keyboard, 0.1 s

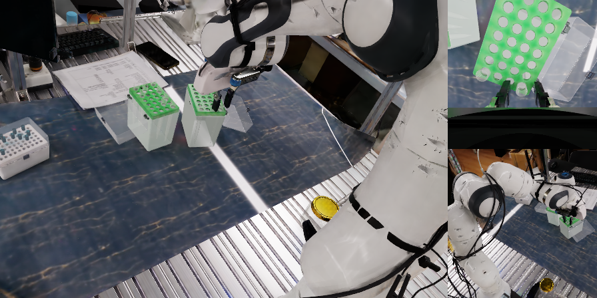R 139 621 799, 0 100 1, 77 -1 63, 30. Camera 774, 16 69 71, 97 -23 0

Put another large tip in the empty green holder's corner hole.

> a4 r10 e1
